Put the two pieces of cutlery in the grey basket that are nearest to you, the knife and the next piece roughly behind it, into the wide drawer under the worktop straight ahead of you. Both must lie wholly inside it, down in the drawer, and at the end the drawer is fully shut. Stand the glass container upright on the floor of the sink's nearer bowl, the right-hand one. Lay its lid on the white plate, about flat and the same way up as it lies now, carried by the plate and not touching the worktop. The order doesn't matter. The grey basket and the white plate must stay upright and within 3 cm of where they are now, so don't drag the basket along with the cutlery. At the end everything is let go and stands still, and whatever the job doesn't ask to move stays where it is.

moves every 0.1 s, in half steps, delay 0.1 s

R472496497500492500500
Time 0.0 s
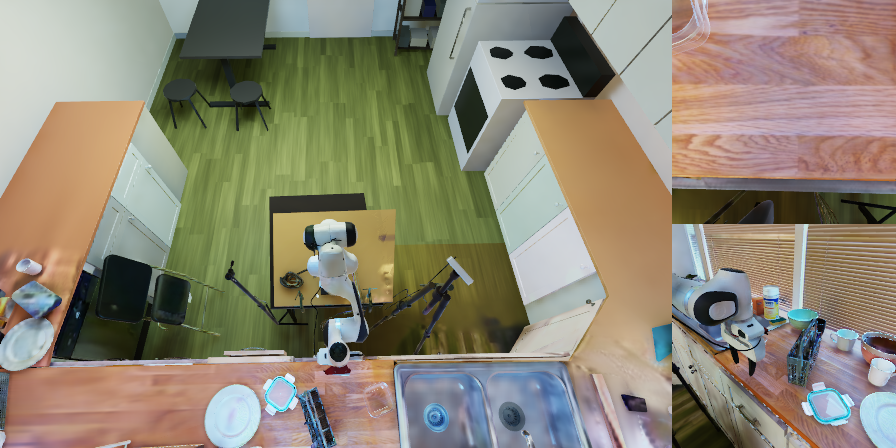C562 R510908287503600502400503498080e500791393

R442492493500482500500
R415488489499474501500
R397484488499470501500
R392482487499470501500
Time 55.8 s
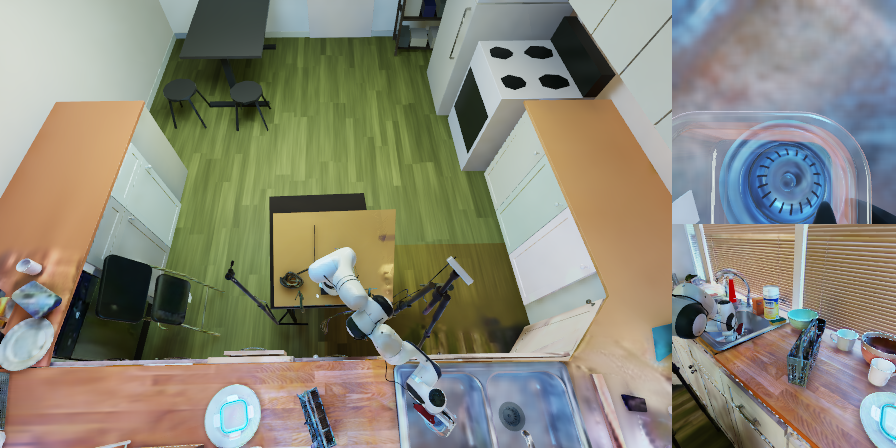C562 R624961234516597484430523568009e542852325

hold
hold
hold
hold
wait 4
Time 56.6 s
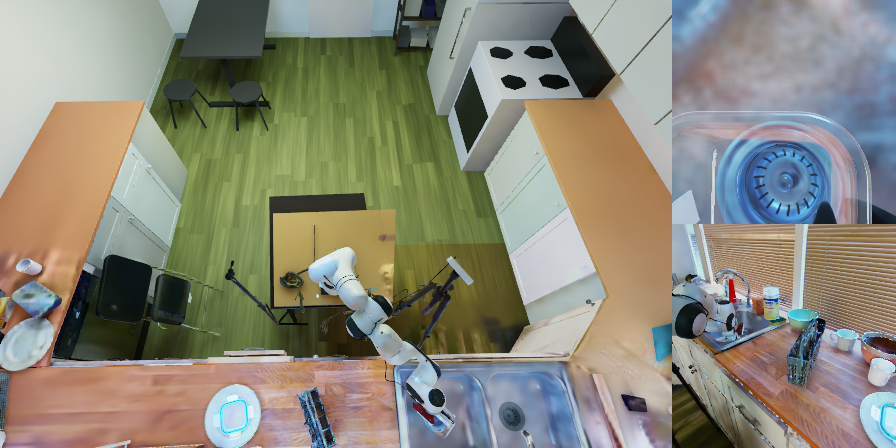C562 R624961234516598484430522568009e542852325

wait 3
R504508499
R504512499
R504516499
R506520497
R507526496
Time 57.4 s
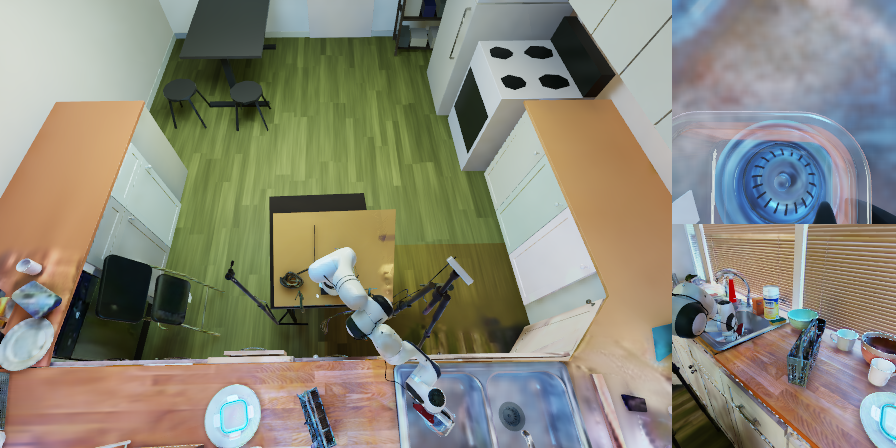C562 R623962235515598485430522568009e542852325

R508526494
R510530493
R511534491
R513532490
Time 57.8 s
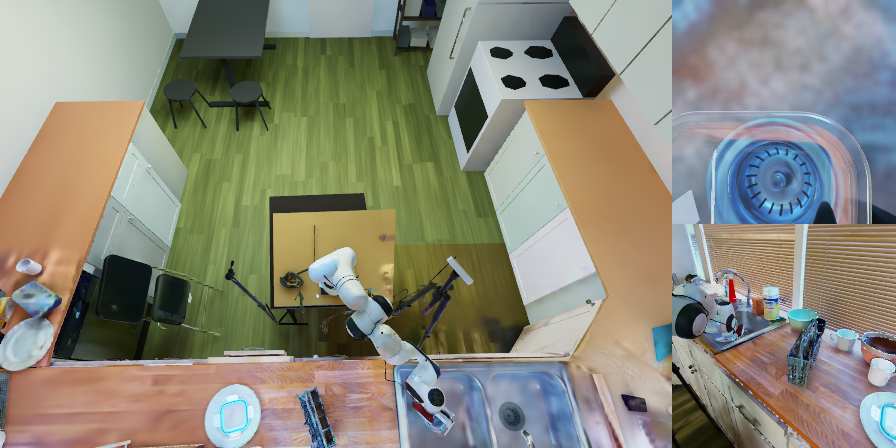C562 R623963236515598486430521568009e542852325

R514534489
R514534486
R514532486
R514532483
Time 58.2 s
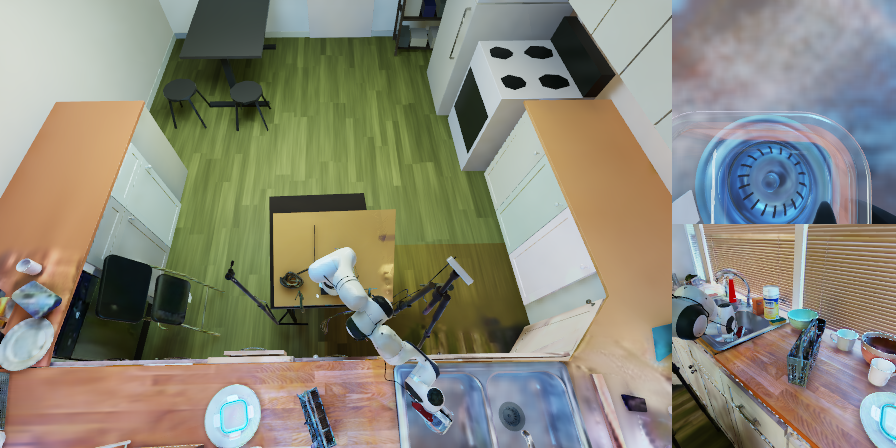C562 R623966237515598486430520568009e542853325

R514532483
R514532483
R515526482
R514522480
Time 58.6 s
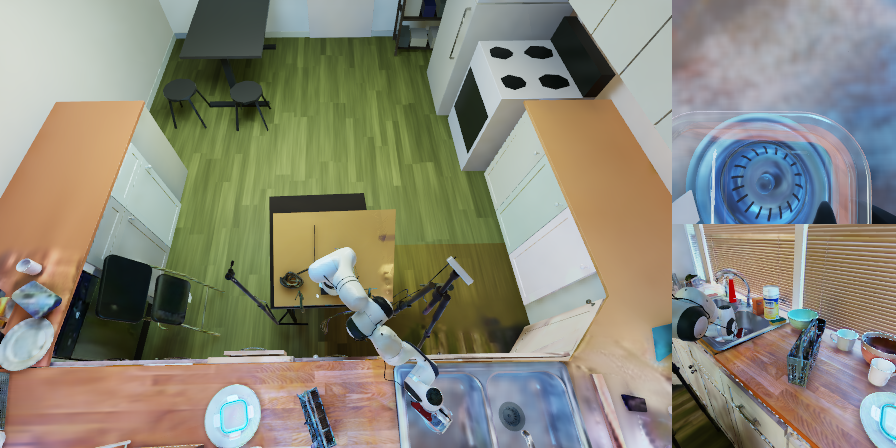C562 R623968237515598487430520568009e542854324

R515518479
R515514479
R515514479
R517514480
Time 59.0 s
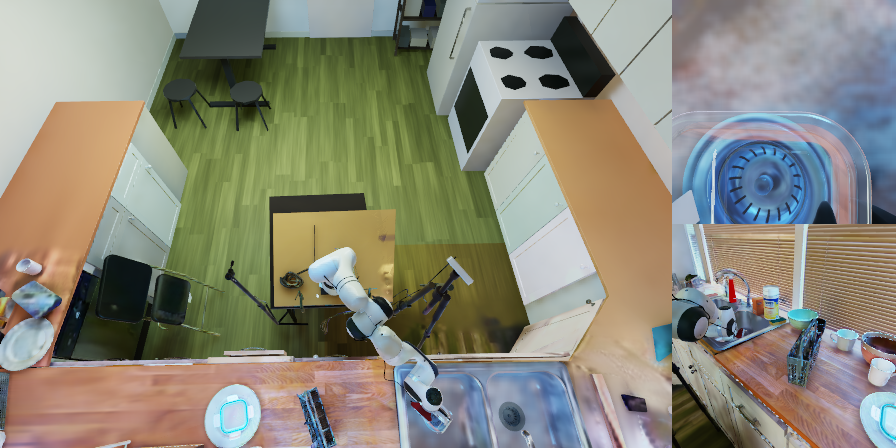C562 R622969237515598486430520568009e543855324

R515514482
R515508484
R510506490
R504506496
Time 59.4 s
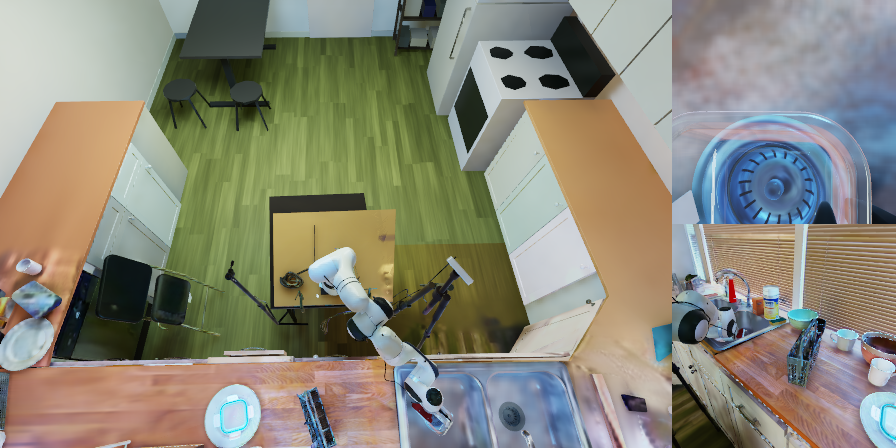C562 R624970235516597484430523568009e543858324

R500500500
R500500500
hold
hold
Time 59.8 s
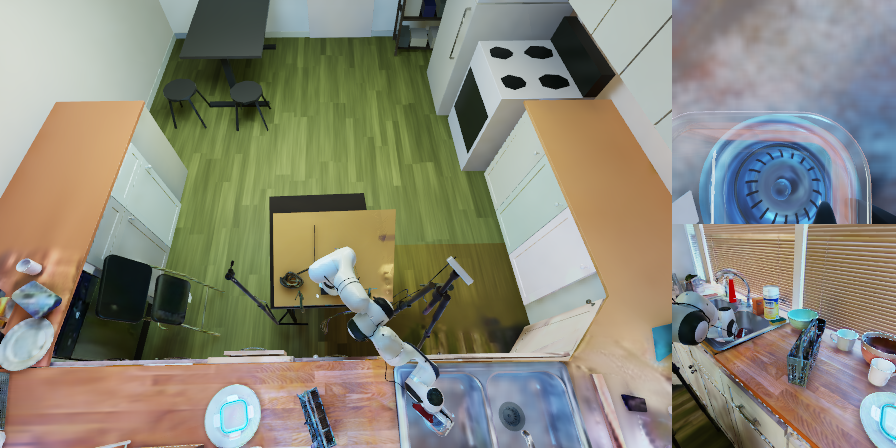C562 R625970234516597484430523568009e544859324

hold
R497500503500500500534
R497500503500500500534
R497500503500500500525
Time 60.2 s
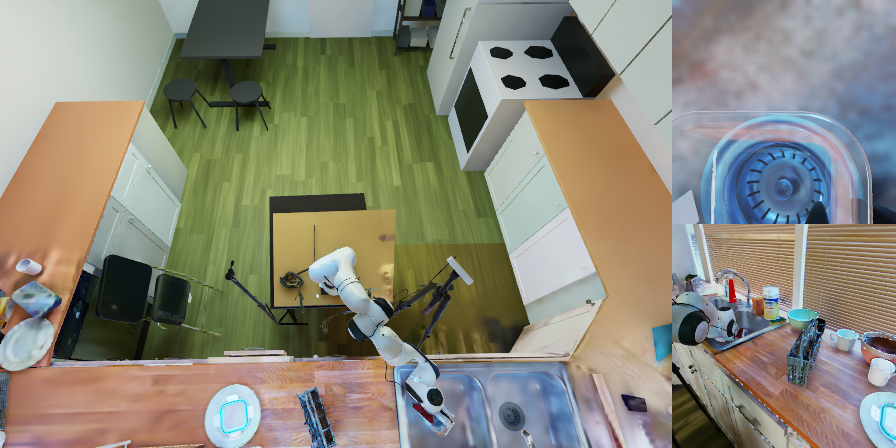C562 R625970234516597483430523568026e544859324

R497500503500500500506
R496502504
R496502504
R496502504
R496502504
R496502504
R496502504
R496502504
R496502504
R496502504
R496502504
R496502504
R490462510501500501505
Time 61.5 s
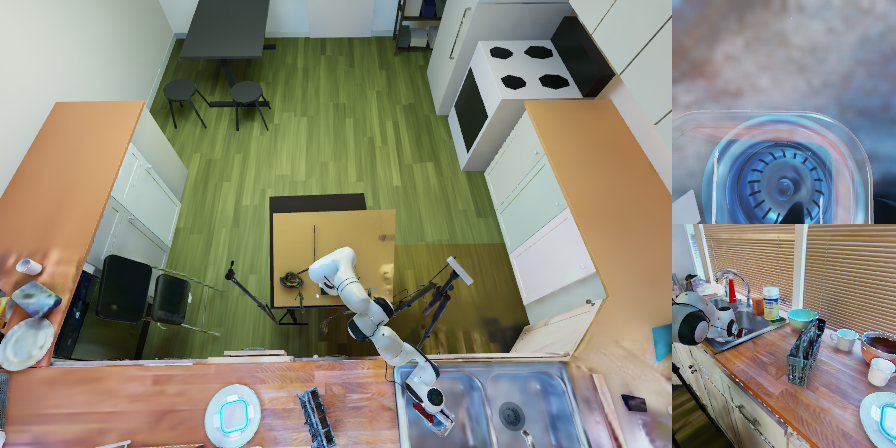C562 R625970234516597483430524568041e544859324

R483424517501500501505
R483380517
R486340514
R489314511
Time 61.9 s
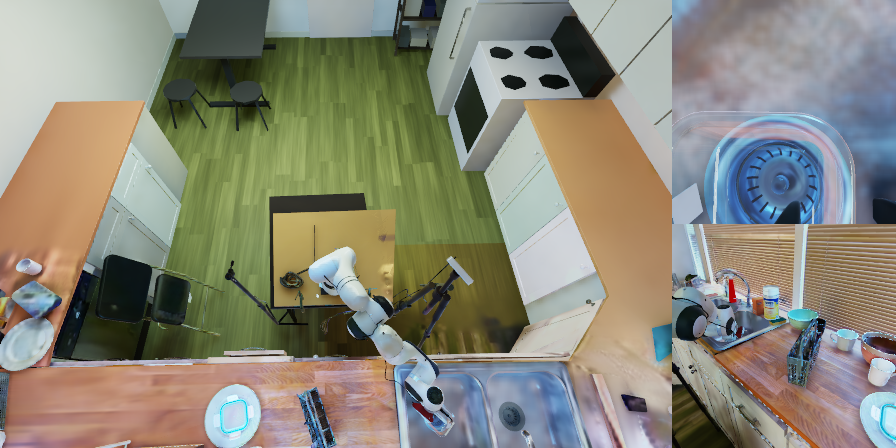C562 R624964235516597482430524567046e543853325

R490354516
R492356520507500501500
R493358521507500501500
R496344518507498501500
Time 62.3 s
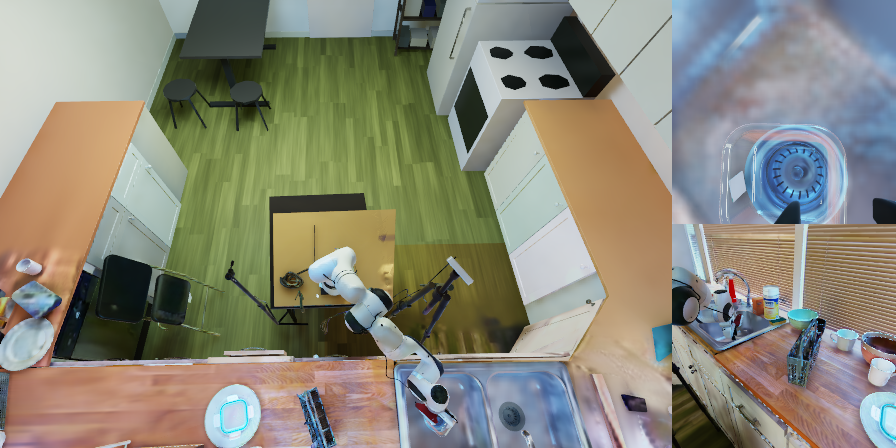C562 R623945234516597481430525567046e540840329

R482342527506488506500
R469344537507478510500
R448378553507466516508
R433408563509458520508
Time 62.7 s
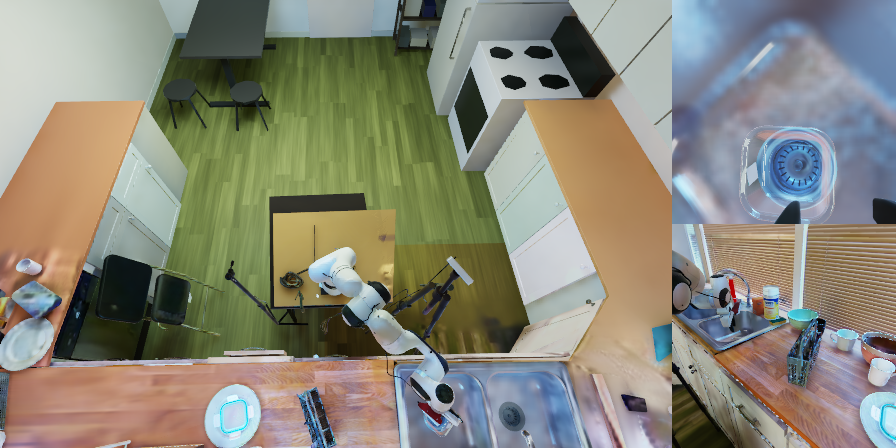C562 R620924236514597482427523565047e537829333

R444440554507464516505
R440460558507462518509
R434470561506458520508
R427474566506452523514
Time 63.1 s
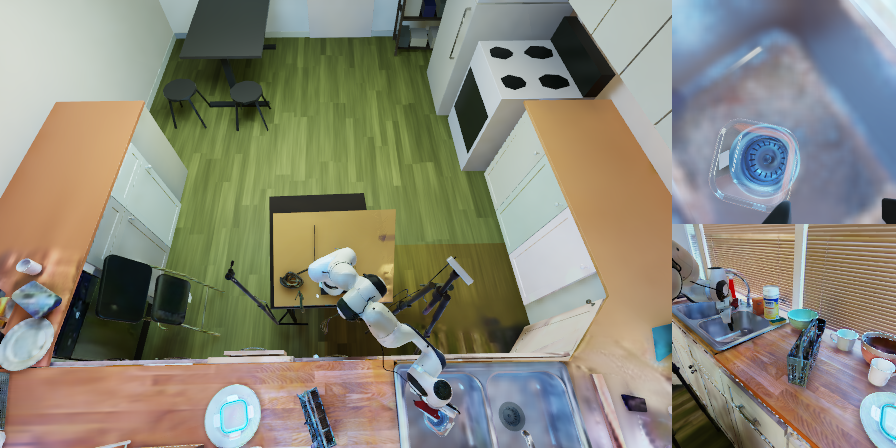C562 R611918243509599487416515553059e531820338

R420470567506448525511
R416466566504446527506
R416464566504446527500
R416462566502446527508
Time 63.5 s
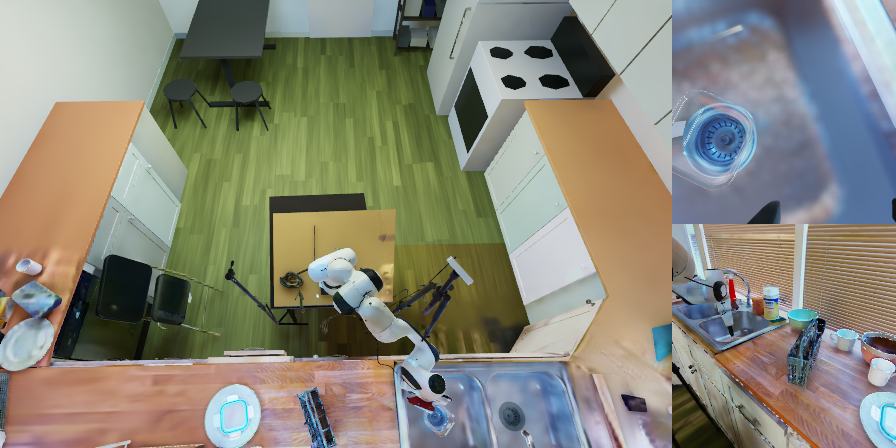C562 R601919251501600490407505536071e528814342

R416462566502444527508
R417462564502444527505
R418462563502444527500
R418462560502444527500
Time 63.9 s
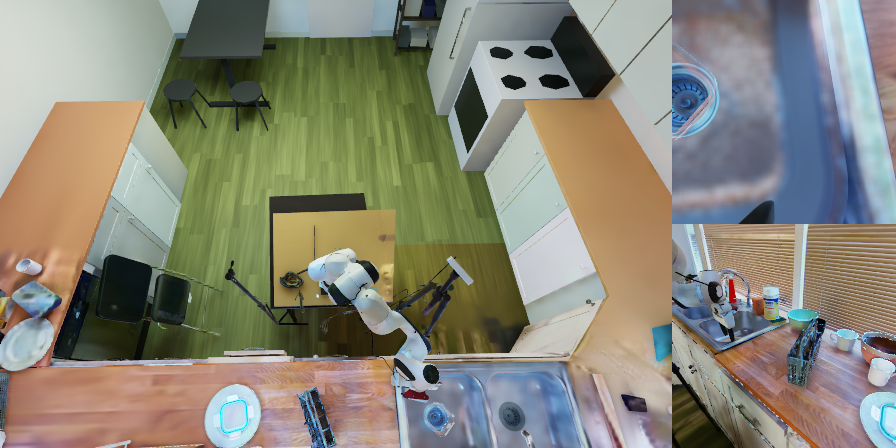C562 R587920261490599491401491509079e523807349

R417462558502446527500
R418460557502446527500
R420460553502444527500
R421460551502444527500
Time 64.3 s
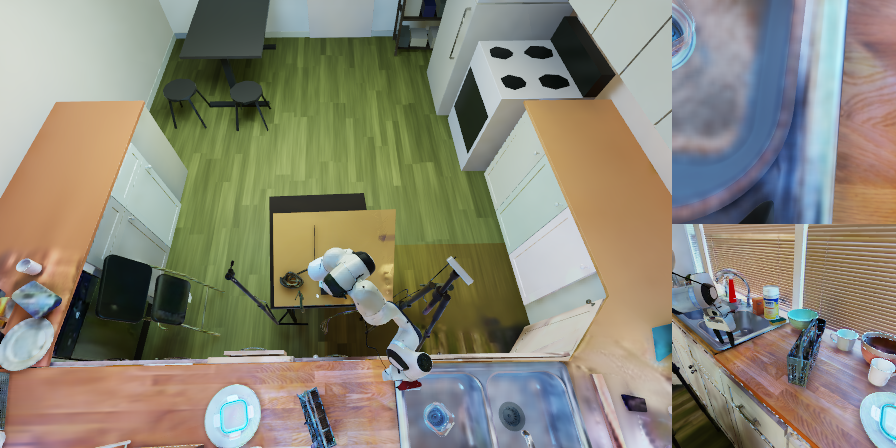C562 R575920270481598490403479485079e519801357

R418464554500444528500
R413472557502446530500
R500500500500500500500
R500500500500500500500
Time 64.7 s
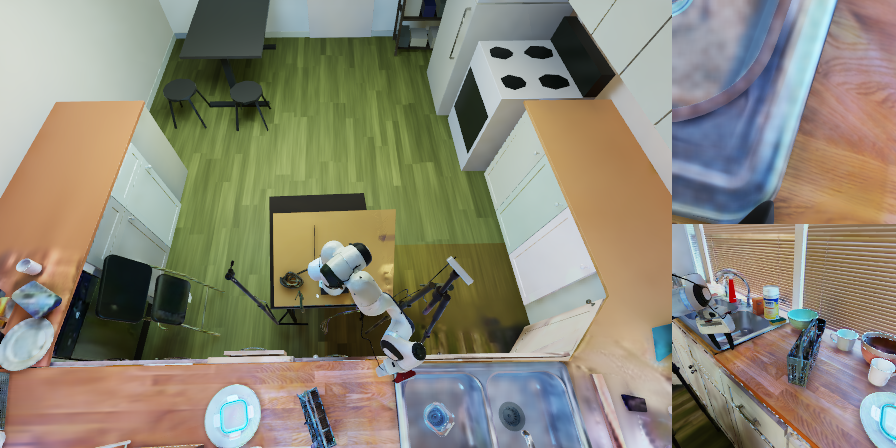C562 R565918277474596487410471467079e516797364

R518498484499508496500
R522490477
R527482476
R530478476
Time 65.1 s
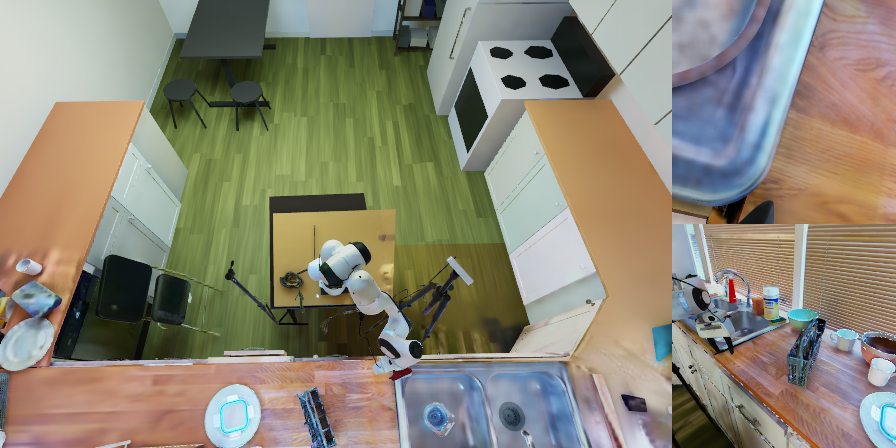C562 R563921279474596488409471469079e515797365

R530478476
R530478476
R527478476
R523484480
R520488483
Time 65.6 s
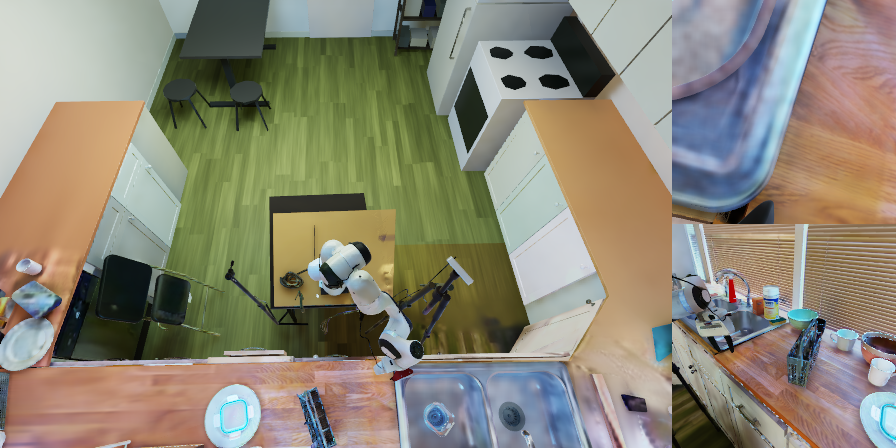C562 R564920278474596488409471469079e515797365

R521488484
R504468496500488503500
R487450507500476508500
R468436521500464514500
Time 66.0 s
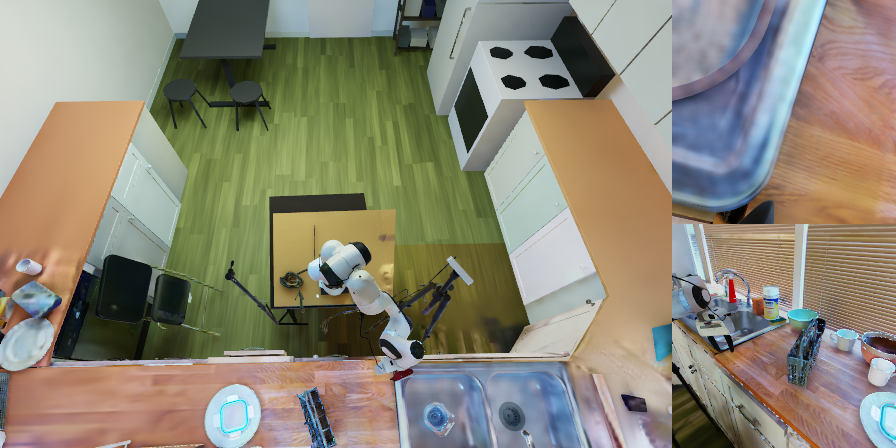C562 R564919278474596488409471469079e515797365

R444428537502456521500
R418436551502450527500
R403450561502448530500
R394468570502446530500
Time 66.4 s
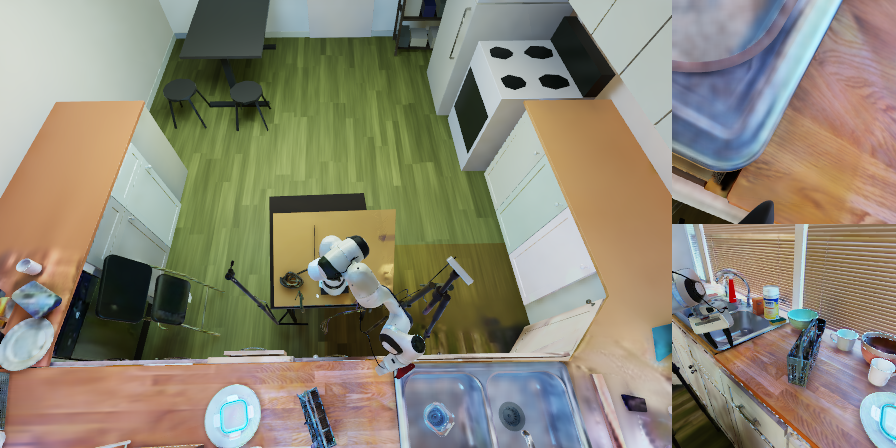C562 R562912279472595484417467454079e513795371

R392482573502446530500
R392492573502446530500
R396496569500444528500
R397498564500444525500
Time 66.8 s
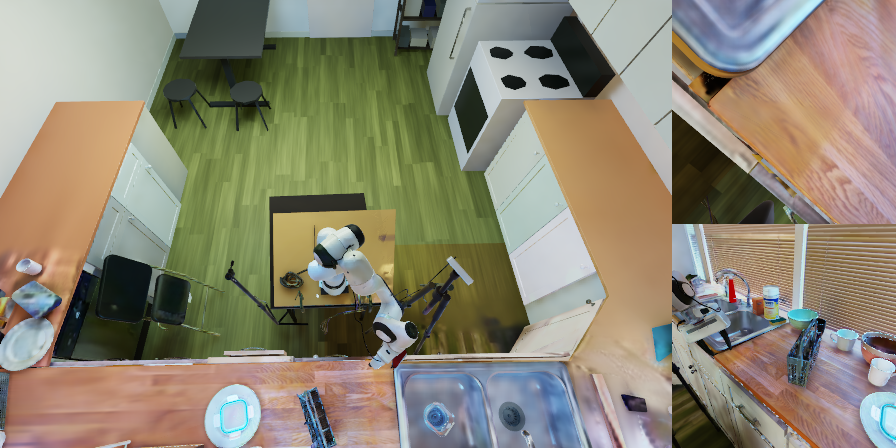C562 R550910288463590477438458434079e508792384

R399498563500444525500
R399498563500444525500
R399500563500444525500
R401508560499446524500
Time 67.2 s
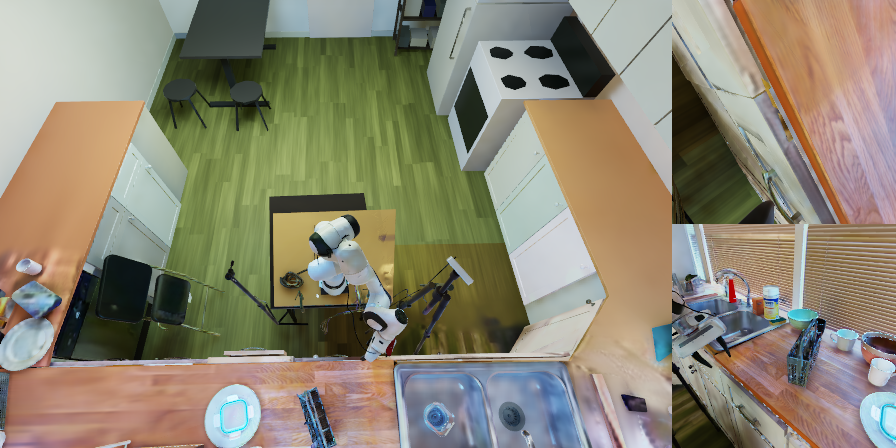C562 R538911296460586468462453421079e504791395

R401516557497448523500
R406528550497454520500
R408538544496460518500
R415552534494468514500
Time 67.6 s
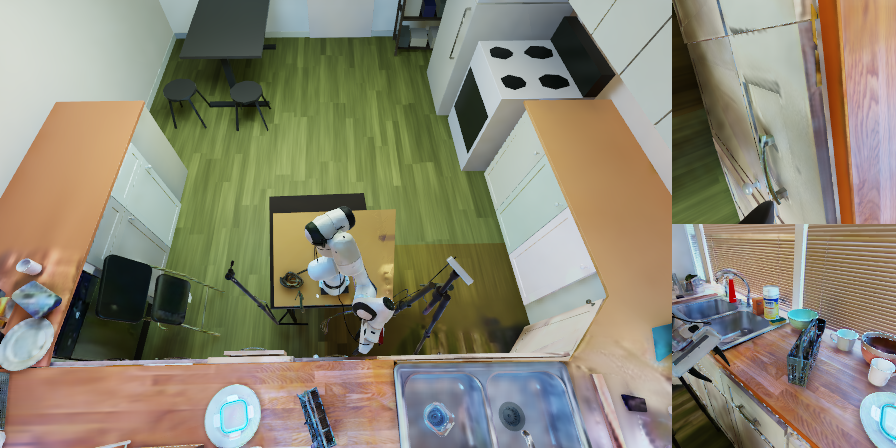C562 R527915302459581459485449415079e500792405

R424562526494474511500
R435572517493484507500
R446580512493492504500
R458588506493496501500
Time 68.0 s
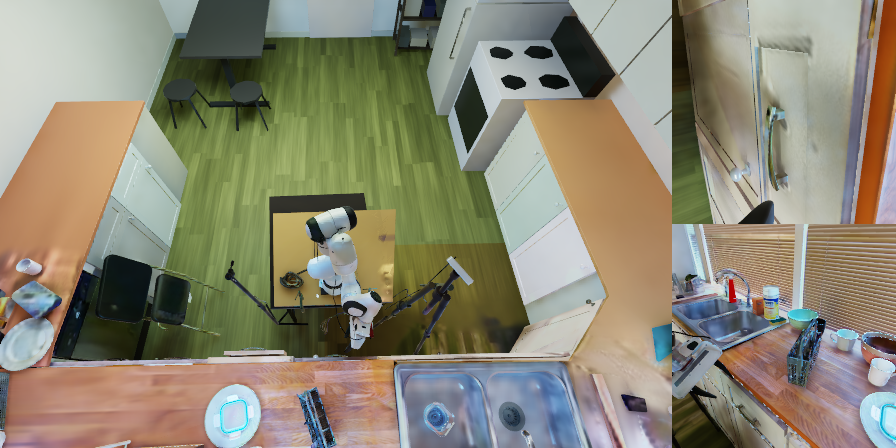C562 R516923305460577450499445416079e502792406

R465594502
R472598495497498497500
R479594485
R486570483
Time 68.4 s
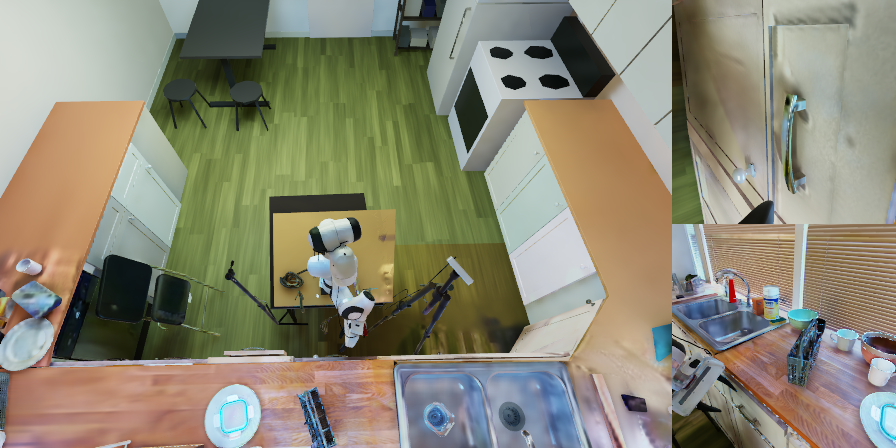C562 R511933306460575447500442418079e505791395

R491564477
R493556476499500501500
R493550476
R493538482
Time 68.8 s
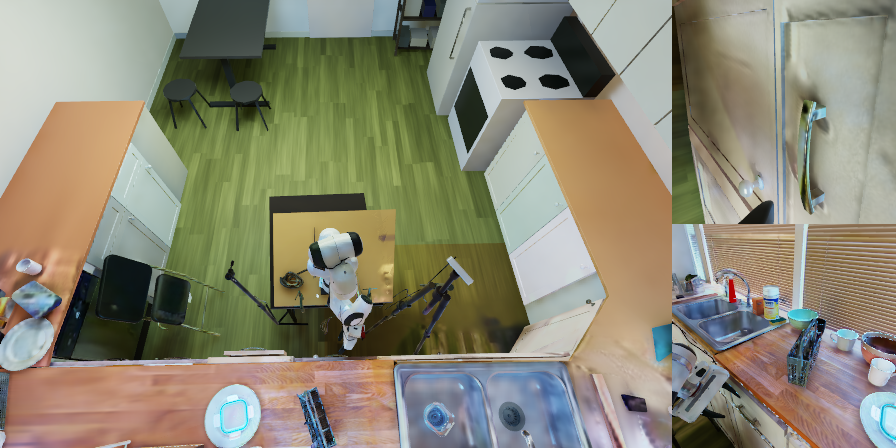C562 R510944304461575447499442418079e506793377

R494534483
R493528482
R491524480
R493520479
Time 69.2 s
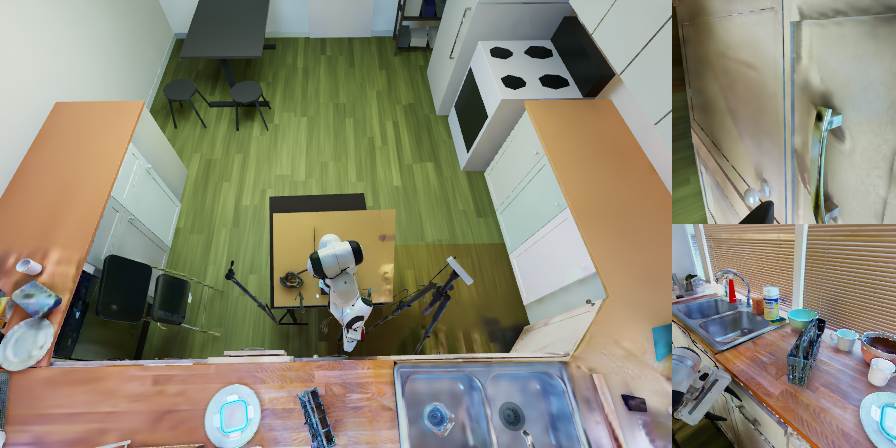C562 R510949304461576448498443418079e506795369

R493520476
R493518473496498504500
R493516473494498503500
R494510472494498503500
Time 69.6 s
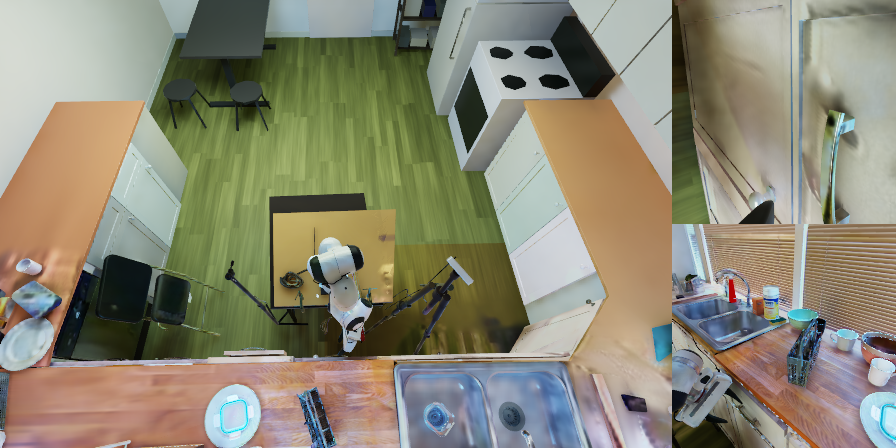C562 R509952304461576449498444417079e506796365

R494504472494496503500
R494498472494496503500
R494494472494496503500
R494494472493496504500
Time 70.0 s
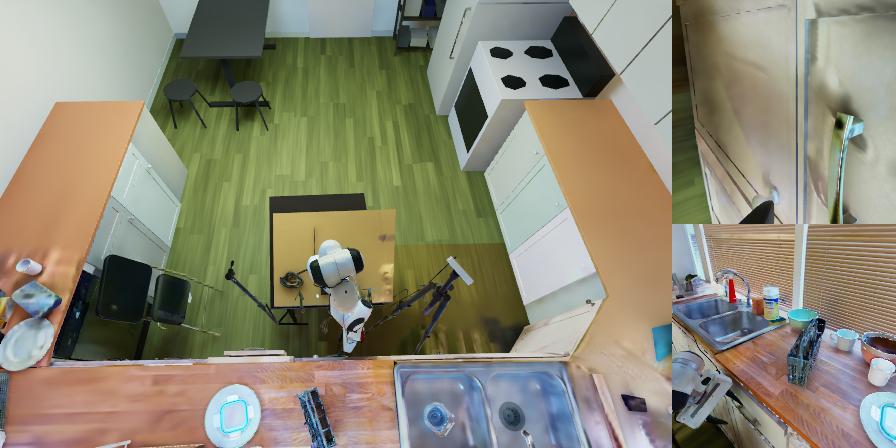C562 R509954304461577449498444417079e506797362

R494492472493496504500
R494492472493496504500
R494492472493496504500
R488500469493496504500
R483506469492494506500
R480510466490494507500
R480508466492496506500
R480508466492496506500
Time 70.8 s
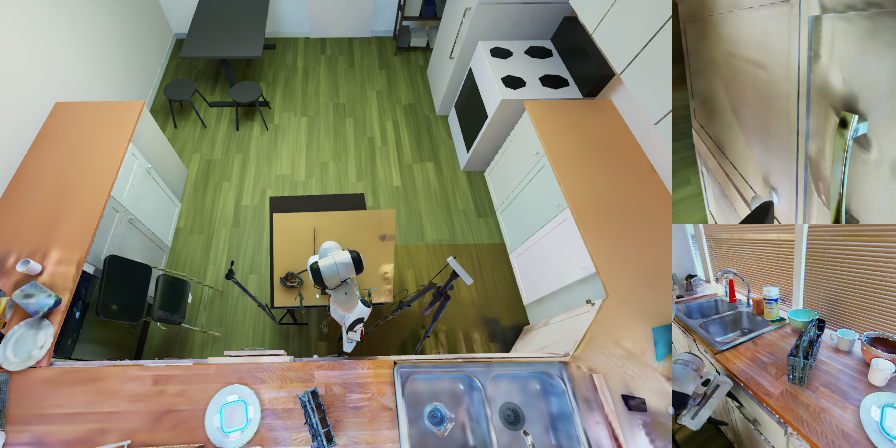C562 R509955304460576448500443418079e506798360

R480508469492498506500
R477506472492496506500
R477508472492496506500
R479504473492496506500
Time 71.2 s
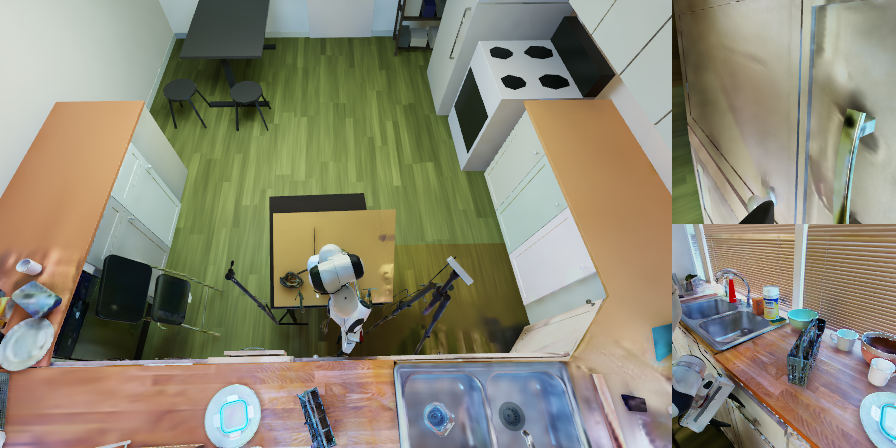C562 R507957303460574447501442419079e506800357

R483500475493498504500
R486496475493498504500
R489494475493498501500
R489494475493498501500
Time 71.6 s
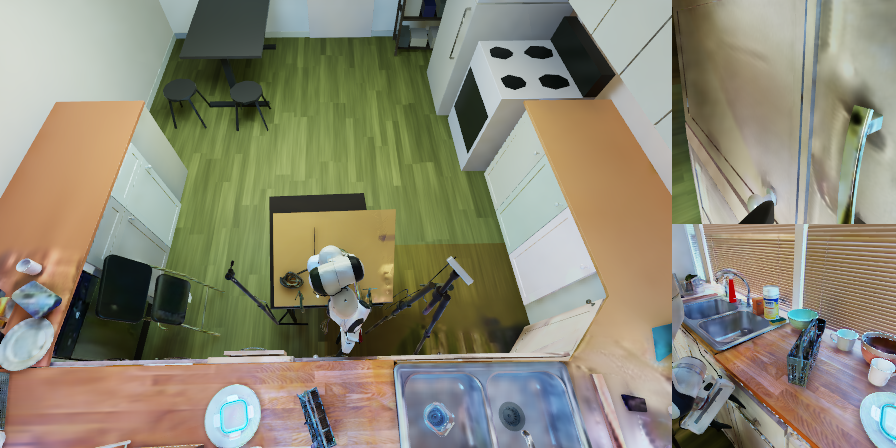C562 R506958302459574446501442419079e506800355

R489494475494498503500
R489492475494498503500
R489492475494498503500
R489492475494498503500
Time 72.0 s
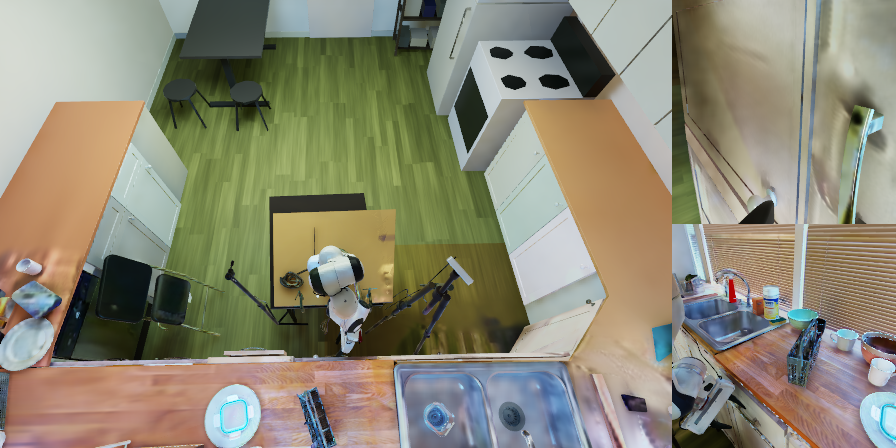C562 R506958302459574446501441419079e506801355

R489504475494498503500
R487514473494498503500
R487514473494498503500
R487520473494498503500
R490520473
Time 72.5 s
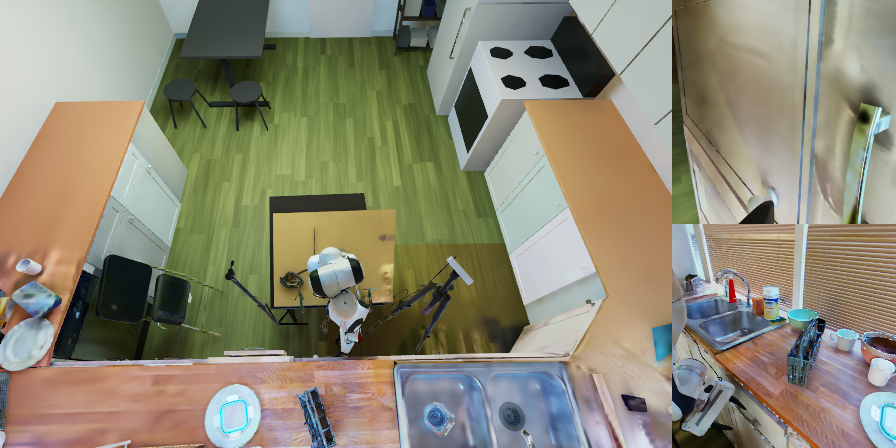C562 R505960302459573445502441419079e506802353

R491520475
R493518473
R494518475
R494516475
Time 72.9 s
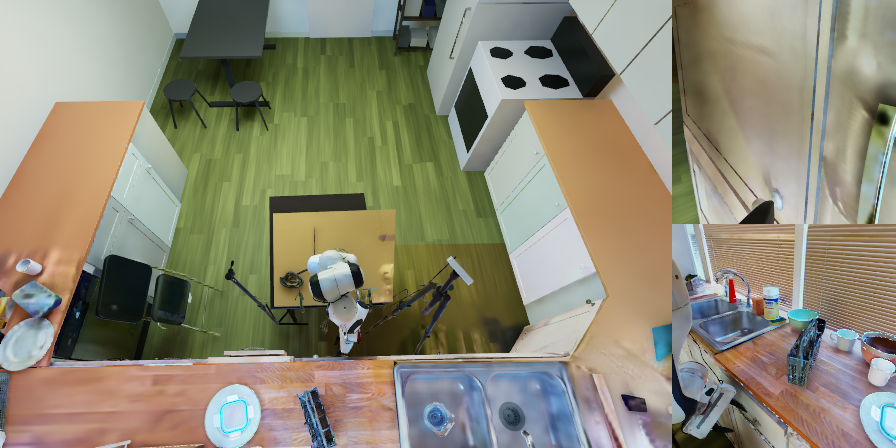C562 R505963302459573445502441420079e506804349

R494514475
R496512473
R496506473
R496502473
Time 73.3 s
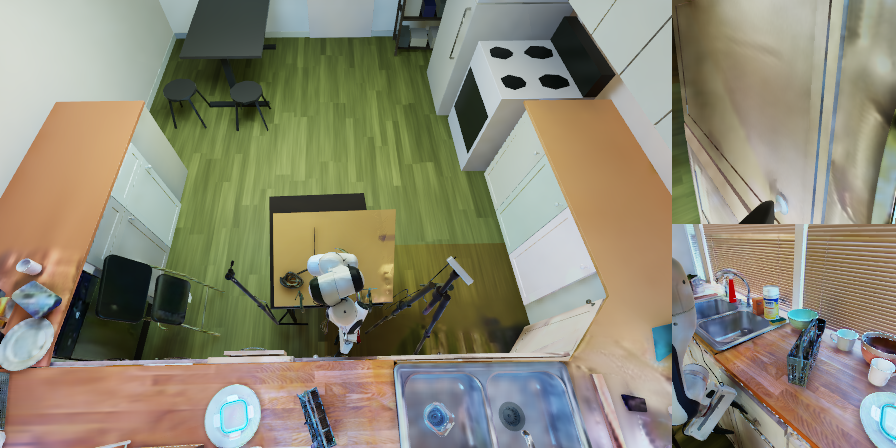C562 R504966302459573445502441419079e506806346

R496498473
R496496473
R497496475
R497494475
R496494473
R497494475
R497496486
R497498500
R499498521
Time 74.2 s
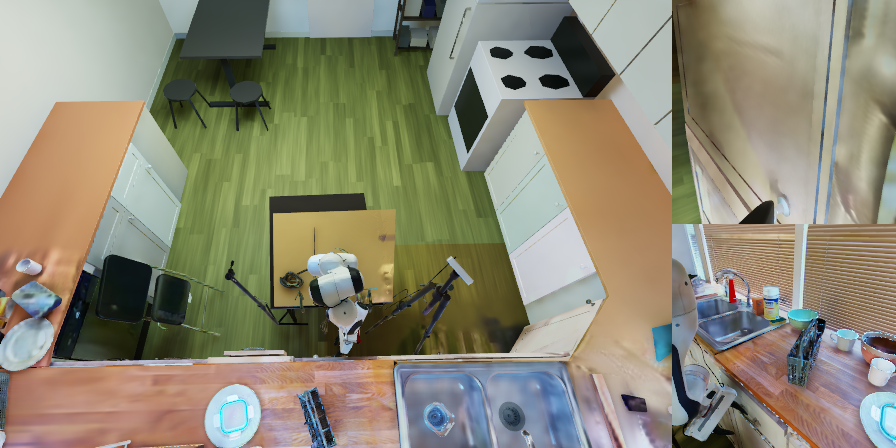C562 R504966302459573446501441419079e506807345

R499498541
R499498566
R499496586
R502478595504498501500
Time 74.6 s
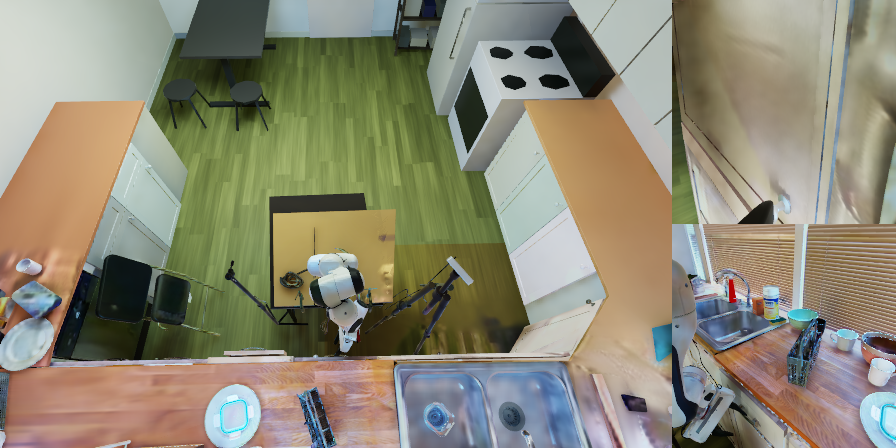C562 R504966304458572444502439421080e507807345

R503460599508498500500
R510432586516498498500
R516404569520498500500
R527380547525496503500
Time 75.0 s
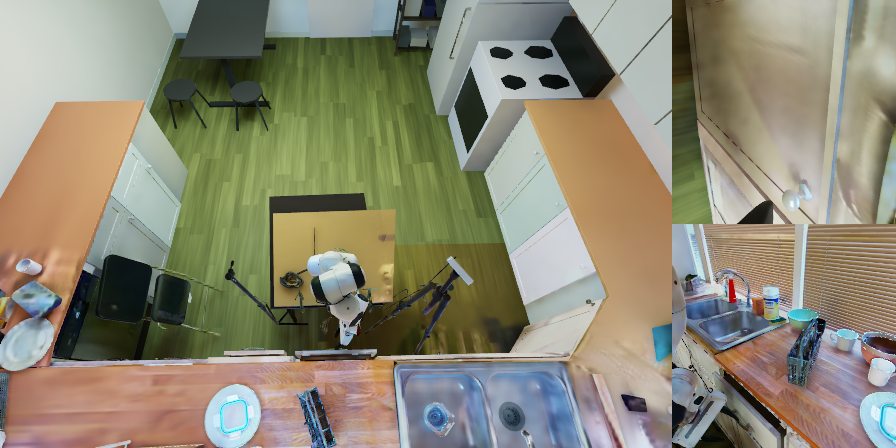C562 R505964314458574448500442418080e508803351

R538360527527494504500
R550352512528492503500
R557350508528490500500
R558354510530488498473
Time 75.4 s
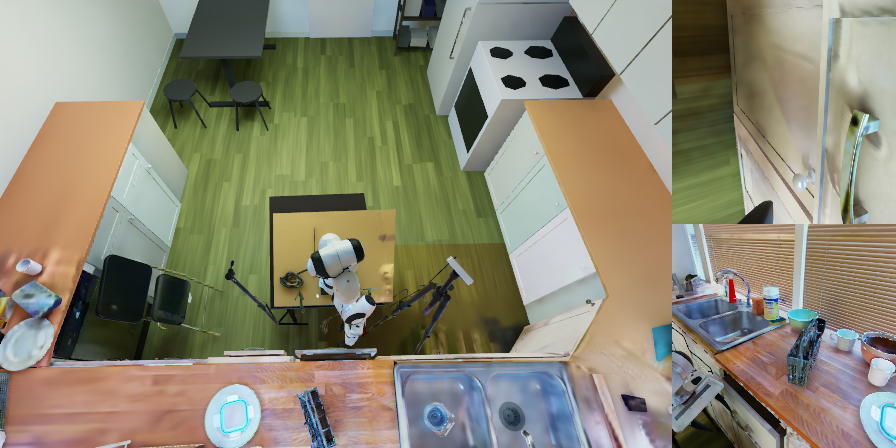C562 R511950316456582462498457410080e507794374

R559360514533488498473e448494710
R559380497534488497485e450500636
R554400480535488498500e458500565
R537434480527490498500
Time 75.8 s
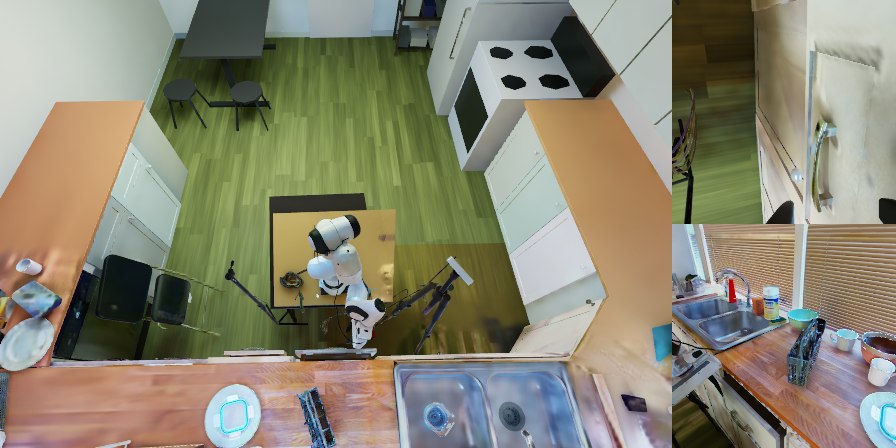C562 R520932314457587474499471404053e504791396

R525470463524492501500
R518496450525494503500
R519518440528494503500
R524532431528496503500
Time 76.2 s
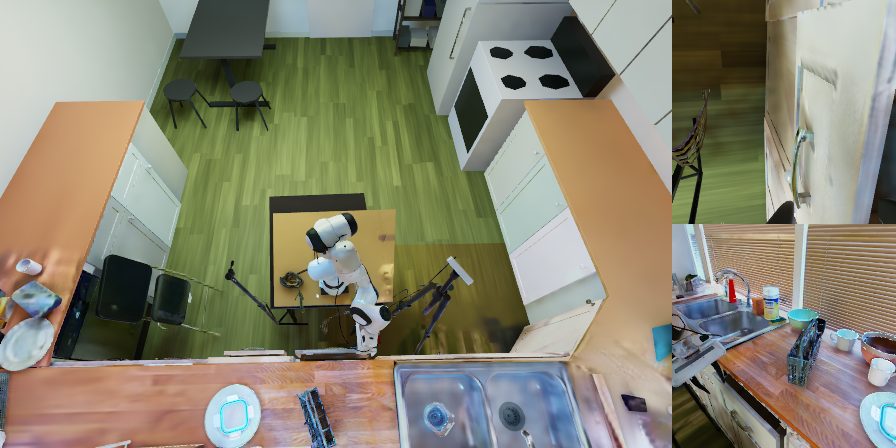C562 R525925308459589480502479402053e502791395

R519554449523496503500
R513570467517498503500
R506572494514498503500
R501566507510496501500
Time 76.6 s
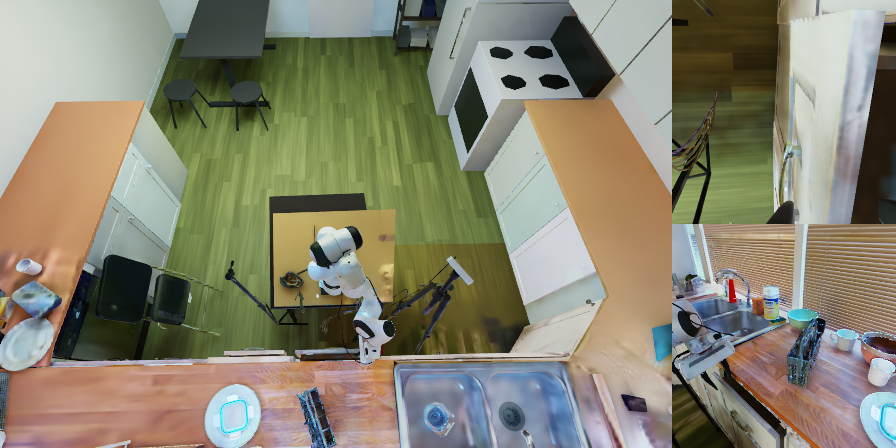C562 R528931301458590488502488401053e506792381

R500544520506498500500
R500524528504498499500
R499510538504498499500
R500502548506498497500
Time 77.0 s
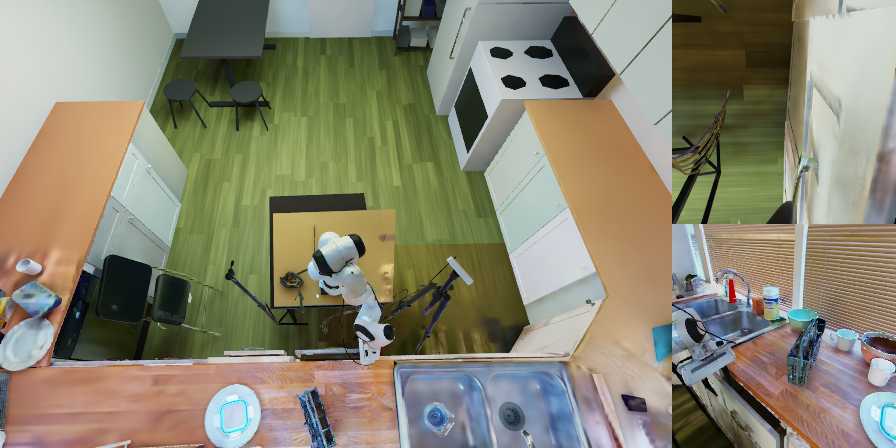C562 R527937303457590492502493400053e509793374

R502500575511498497500
R501496599517498497500
R499494623521496498500
R499494640523494500500
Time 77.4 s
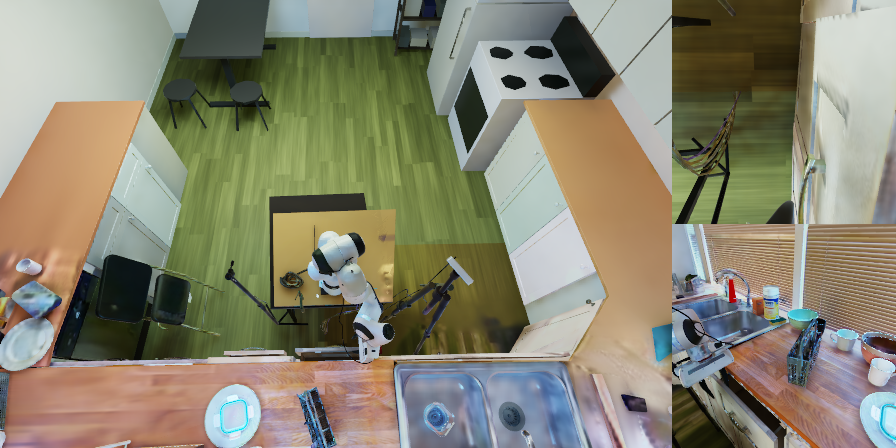C562 R527938307458591496501496400053e508793376

R499494646525494500500
R497494646525494500500
R495494641524494498500
R492492636524494498500
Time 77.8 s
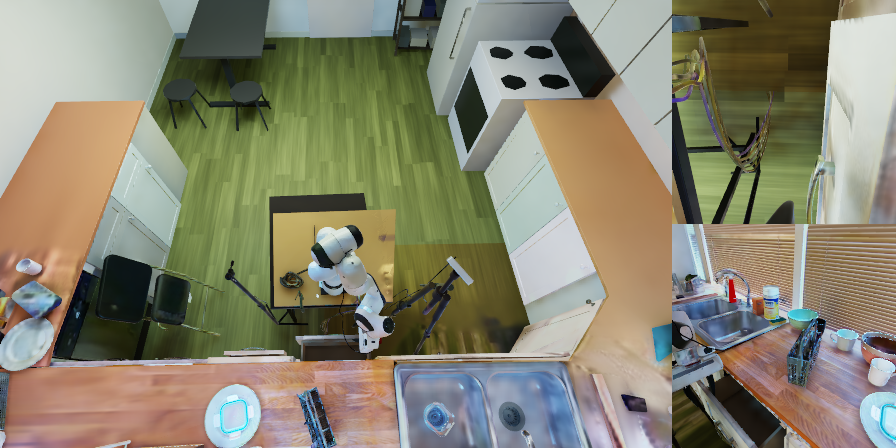C562 R528938323458590506500507400053e507792383

R492492630523494500500
R491492620521494498500
R492492599518494498500
R491492586516494498500
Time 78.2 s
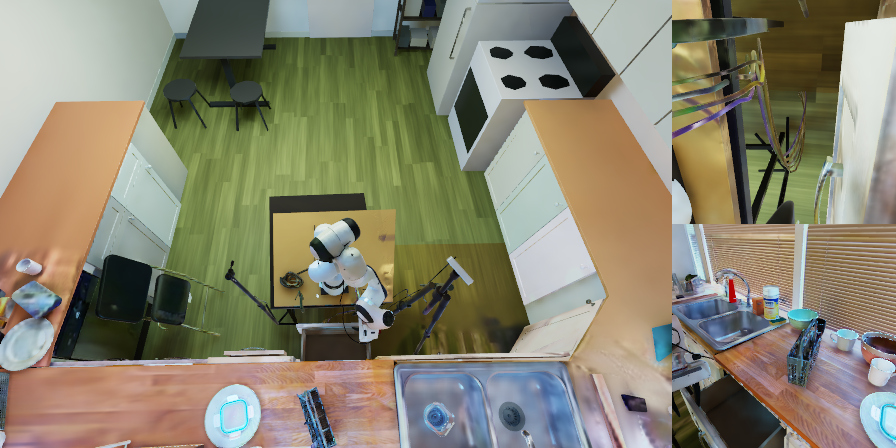C562 R528937337457589515500517401053e505791389

R491492575514494497500
R491492567513494499500
R490492555510494499500
R492492551510494499500
